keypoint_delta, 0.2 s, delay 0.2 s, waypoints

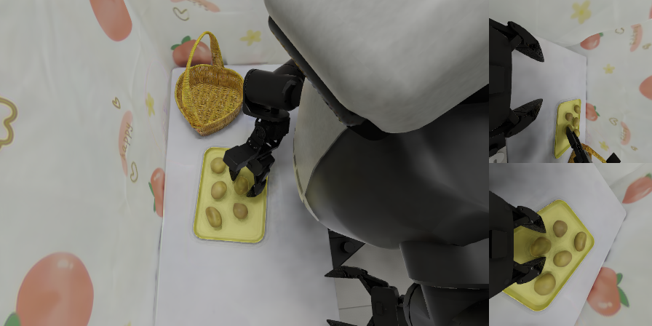R -11 773 185, -32 87 -38, -66 8 75, 64. L 193 692 -111, -81 58 4, 4 -1 100, 92. Camera 808, 0 95 32, 100 0 0

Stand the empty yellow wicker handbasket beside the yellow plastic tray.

R507474523481487485491497503 L501500500
